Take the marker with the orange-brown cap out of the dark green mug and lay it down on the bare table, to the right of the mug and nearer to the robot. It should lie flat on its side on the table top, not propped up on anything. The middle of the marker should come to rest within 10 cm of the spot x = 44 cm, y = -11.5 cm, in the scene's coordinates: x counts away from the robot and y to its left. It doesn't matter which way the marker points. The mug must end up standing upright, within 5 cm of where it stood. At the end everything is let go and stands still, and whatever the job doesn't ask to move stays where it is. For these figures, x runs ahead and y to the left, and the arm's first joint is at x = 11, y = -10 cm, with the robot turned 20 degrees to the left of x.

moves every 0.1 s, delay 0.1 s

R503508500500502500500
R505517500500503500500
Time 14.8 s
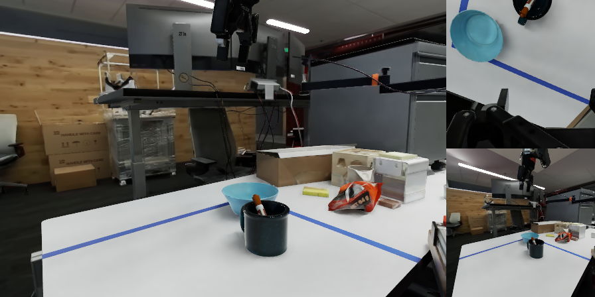C508 R503478385486597520451511414088e604393298

R511533500499508501500
R515547501499512502500
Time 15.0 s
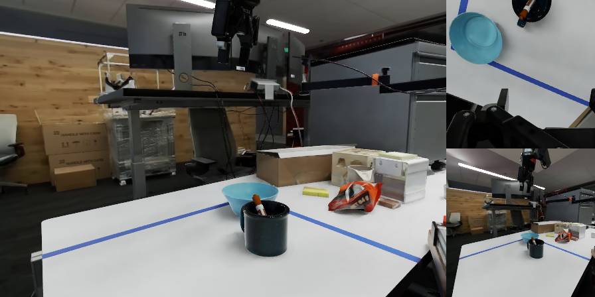C508 R503481384487597520450510414088e604393298

R521563502499519503486
R525573503499523504486
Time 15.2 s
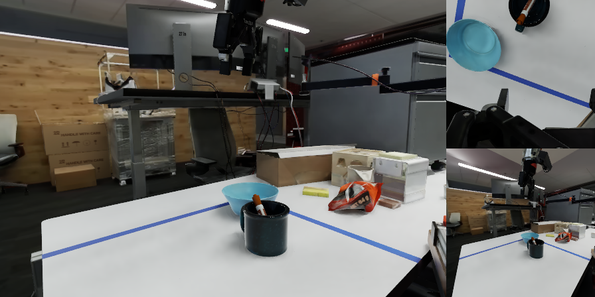C508 R506489384487597519443508418086e603393299

R527579503498527504474
R527581502498528504484
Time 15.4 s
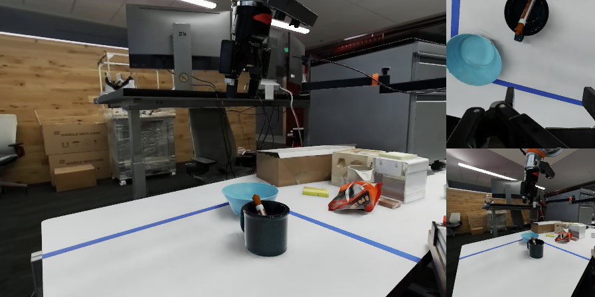C508 R509501384487597519433505426074e600393300

R526581502499528503472
R524581503499528503479
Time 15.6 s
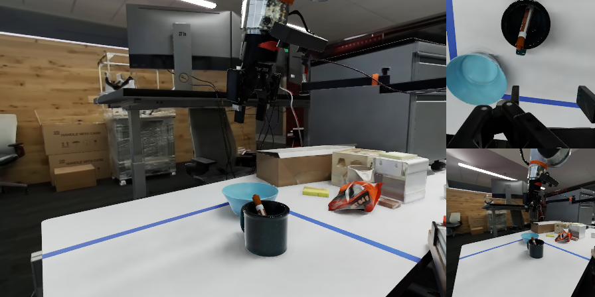C508 R513513384488597519423503436058e596392302

R520575503499524502488
R516570504499521502500
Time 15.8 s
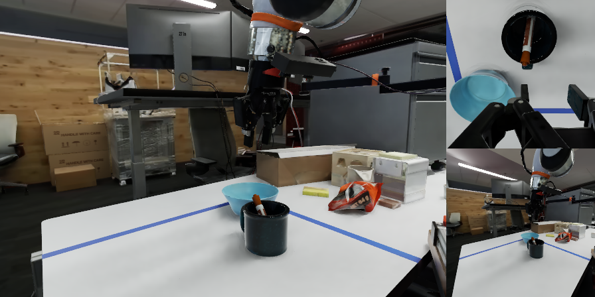C508 R517524384489597520416502446046e590391307

R509556505499514502500
R504545505499510502500
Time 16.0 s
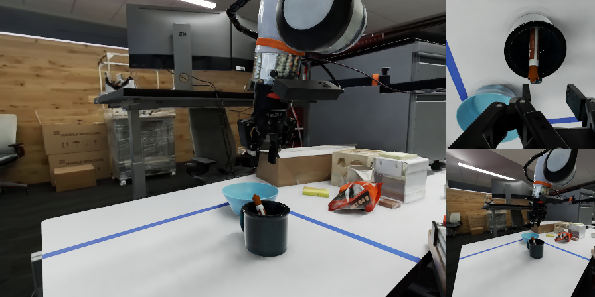C508 R520534384491598520411501454046e584392313

R501527504500506501500
R499514504500504501500
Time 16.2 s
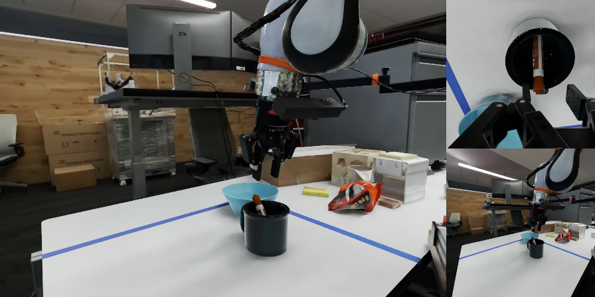C508 R521540384491598519410500456046e579392318

R497504504
R496499505
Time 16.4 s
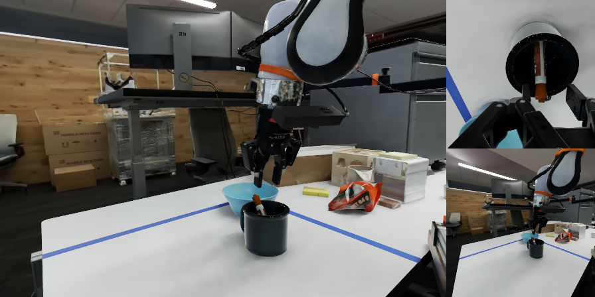C508 R521541384491598519410500457046e578393320

R497497505
R497498505
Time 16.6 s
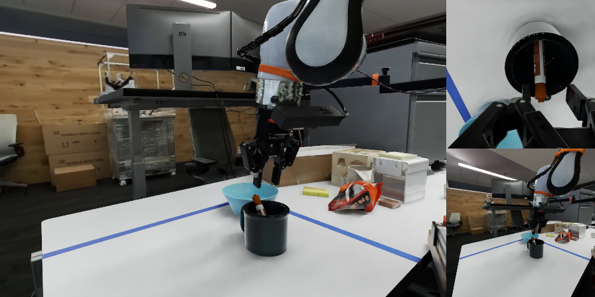C508 R520541384491598519409500458046e578393320

R499498504
R499499502
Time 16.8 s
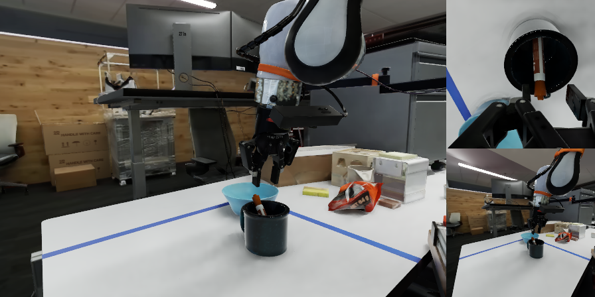C508 R520541385491598520409500458046e578393320

R500500501
hold
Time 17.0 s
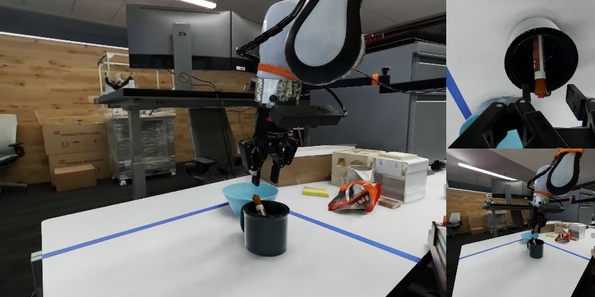C508 R520540385490598520409500458046e578393320

hold
R500510500500499500487
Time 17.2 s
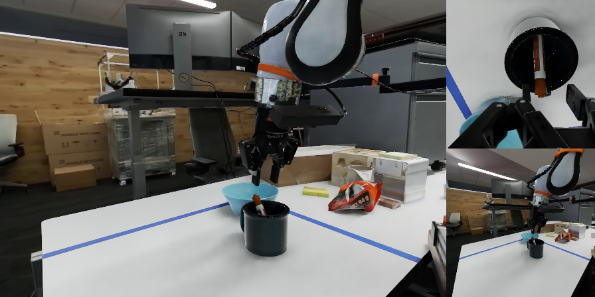C508 R520540385490598520409500458046e578393320

R499519501500499499487
R499533502499499499489
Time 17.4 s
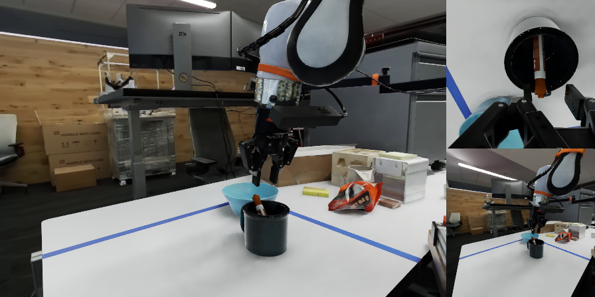C508 R520542385491597521409500458034e577393322

R498544503497500499500
R497546505497501500500
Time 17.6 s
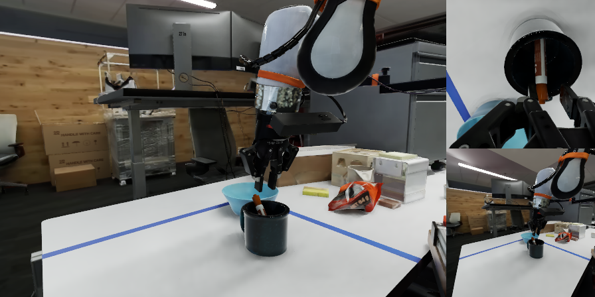C508 R520546385491597521410501457032e574395327

R497544507
R497537507
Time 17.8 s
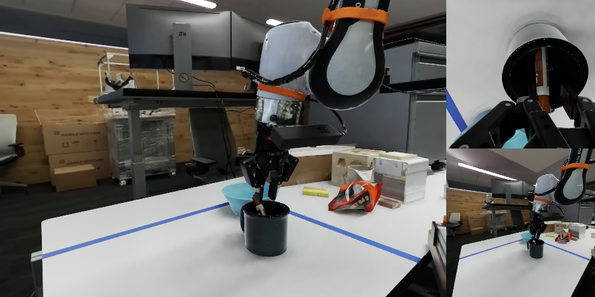C508 R520553385490598519410499457032e570398334

R495530506
R495522506
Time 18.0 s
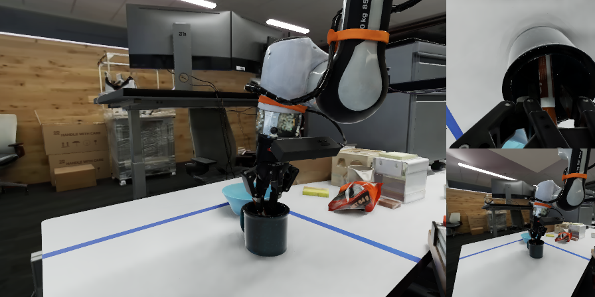C508 R520558386490598518409499458032e566401338

R495517506
R496510505
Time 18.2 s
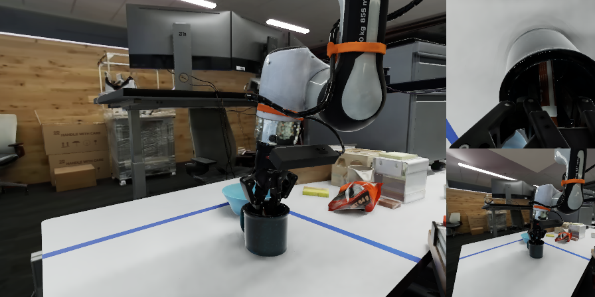C508 R520561386491598518409499458032e563403340

R497505505
R498501504
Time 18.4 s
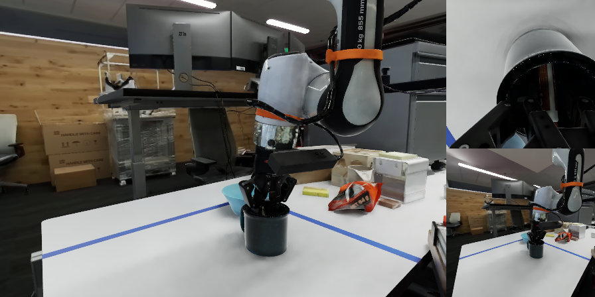C508 R519562386491598517409499458032e561404341

R499499504
R500498504501499499468
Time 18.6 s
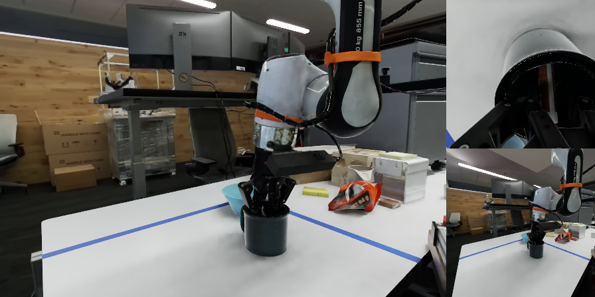C508 R519562386491598518409499458032e560404341

R500498503501499499468
R500498503501499499470
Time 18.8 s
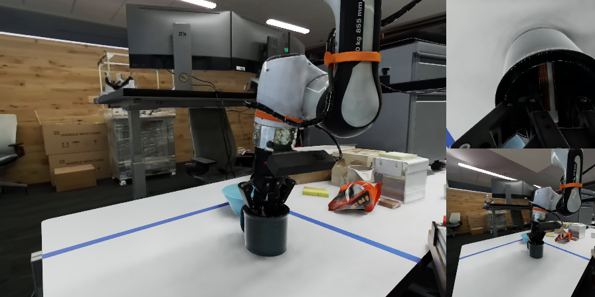C508 R519562387491598518409499458020e560404341

R500498502501499499479
R500491502501499499483
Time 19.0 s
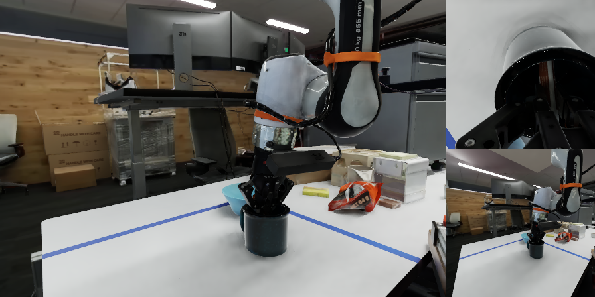C508 R519562387491598518409499458017e560404341

R500483503501500499483
R500467505501500499483
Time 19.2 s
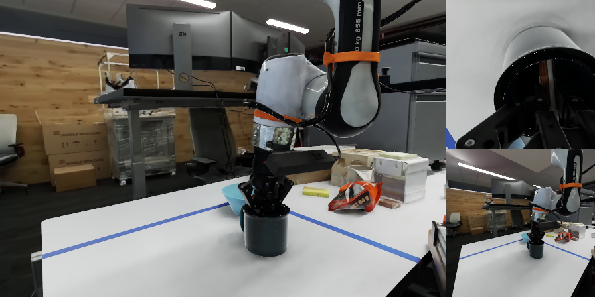C508 R518562387491598518410499457017e561404341

R502452505
R506440504
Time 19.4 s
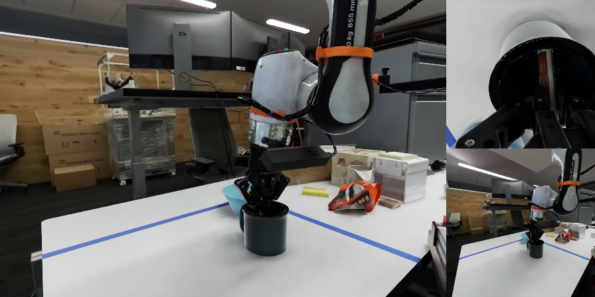C508 R515558389490598518409499458017e565402339

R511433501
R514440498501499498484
